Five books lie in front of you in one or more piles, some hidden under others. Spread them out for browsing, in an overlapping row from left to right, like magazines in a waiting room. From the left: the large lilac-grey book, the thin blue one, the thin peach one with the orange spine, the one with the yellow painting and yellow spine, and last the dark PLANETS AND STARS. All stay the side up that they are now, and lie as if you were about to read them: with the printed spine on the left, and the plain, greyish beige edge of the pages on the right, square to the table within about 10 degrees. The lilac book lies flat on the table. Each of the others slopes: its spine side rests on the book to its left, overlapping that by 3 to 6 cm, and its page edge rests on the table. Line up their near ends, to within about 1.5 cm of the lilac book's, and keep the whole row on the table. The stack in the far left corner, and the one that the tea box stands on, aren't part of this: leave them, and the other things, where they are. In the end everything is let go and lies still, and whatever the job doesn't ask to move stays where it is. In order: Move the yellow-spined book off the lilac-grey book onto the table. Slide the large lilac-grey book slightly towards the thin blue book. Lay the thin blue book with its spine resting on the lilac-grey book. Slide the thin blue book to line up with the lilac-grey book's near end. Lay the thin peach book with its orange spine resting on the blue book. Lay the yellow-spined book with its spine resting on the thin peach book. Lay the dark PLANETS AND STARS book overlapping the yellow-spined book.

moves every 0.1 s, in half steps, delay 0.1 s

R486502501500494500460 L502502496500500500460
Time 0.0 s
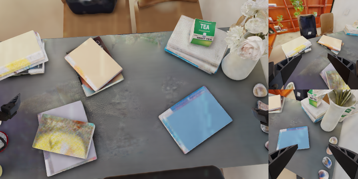C569 R605672302473584547589504545089e623588200 L398669312523557578596499472090e435657207

R474504499502488498460 L505504492498500500460
R438508500504476498460 L512510481496500500460e494486461
R412514497504466498460 L517516474494500499460e493482447
R384518496506454499460 L522526462490500499460
R368522494506446497475 L526526459490498497473
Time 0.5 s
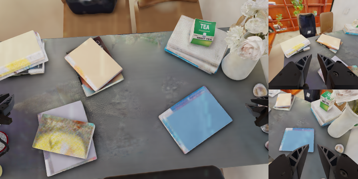C569 R588674303463583543575499566006e625588207 L401671307524560577596498472009e435655200

R360522495506444497494 L529524457490498497492e512480447
R360520495506444497500 L529524457488498497500e506474442
R360522493506444497500 L529530455488500499500
R360522493506442497500 L529526457490500499500
R360520493506442497500 L529526457490500497500
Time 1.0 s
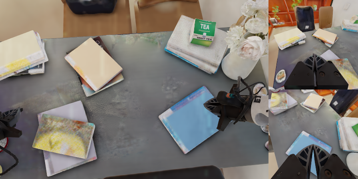C569 R553679303449582526533491594000e630593232 L408677297524565572596493474000e439651189

R362520496508444497500 L527524457490498497500e515476455
R364522496508444497500 L527524457490498499500e515472453
R364522494506444497500 L531528455488500499500
R364522496506444497500 L529526457490500497500
R361520500508444497500 L527524457490498497500
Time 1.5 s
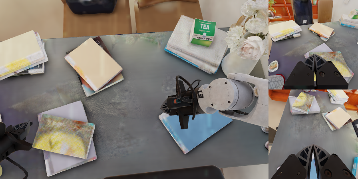C569 R518685302444583504483484597000e619601270 L415683287525570567596490475000e445646180

R361516502510444497500 L529524457490498497500
R363514504510444497500 L529524457490498497500
R363516506510444497500 L526524459490500497500e519472468
R363516506512444497500 L528524459490500499500e519470468
R365516506512444497500 L529524457490500499500
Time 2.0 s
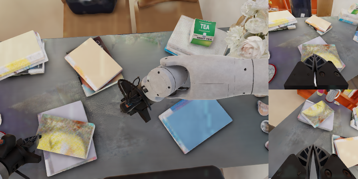C569 R482690301450585482437478574000e586606297 L422689277525575561596486477000e452641173

R365518504511446495500 L529524457490498497500
R365518506511448495500 L529524457490498497500
R365518506510446497500 L529524457490500497500
R381518506510454497500 L524520462490500499500
R397518501508462497500 L521518468492498499500
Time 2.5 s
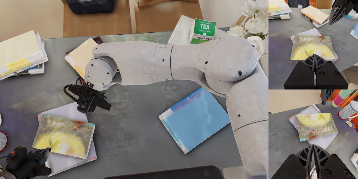C569 R449694302465588468409475533000e546608302 L429694267527579555596482479000e458636168

R432514501504474496500 L516512478
R456510501504486498500 L510508485
R482506502 L505504492
R496504498 L502502496
R502504498
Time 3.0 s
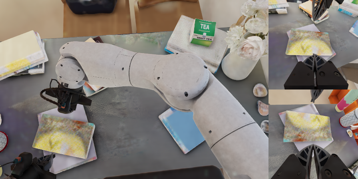C569 R439696302470589466405475519000e527610296 L431696264527580554596481480000e461633166

R502504498
R502504498
R502504498
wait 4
R500514498 L500512500
R498526496 L500526500
R497552492 L500554500
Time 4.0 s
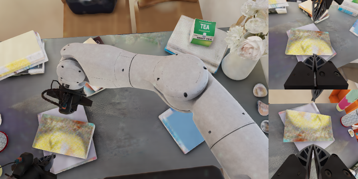C569 R439699302470589466405476520000e526612295 L431698263526580553596482480000e462634167

R495572489 L502572502
R499562490 L504560500
R497538494 L502540502
R495516491 L503518510
R494504483 L504504519
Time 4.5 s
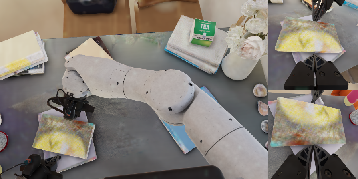C569 R438711299470589466405476520000e523618290 L432711264526580553596481480000e462637169

R489496471 L505496525
R487494467e506508501 L507490525
R485480466e508504503 L509478525
R480470458494498503500 L509468527
R480448460494494503500 L509442525
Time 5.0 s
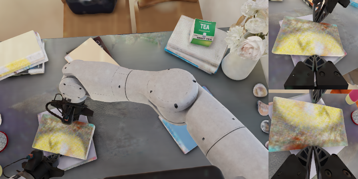C569 R439710298472591470405478522000e525618292 L432710266525582551597481483000e461638170

R480426460493492505500 L510422521506504499500
R480434460491494507500 L510432521506504499500
R482452458491494505500 L512450521508504499500
R482470458491494505500 L512468519508504497500
R482480458491492505500 L512478519508502497500
